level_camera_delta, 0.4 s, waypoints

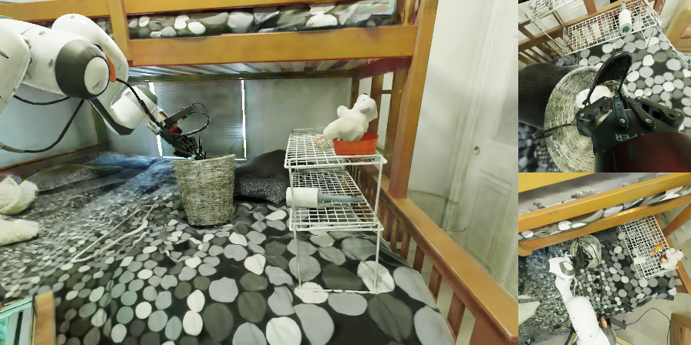R -239 243 965, 71 71 -4, -28 24 -93, 7. Camera 528, 0 30 95, 100 1 0

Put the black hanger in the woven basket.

R501498501501500498493
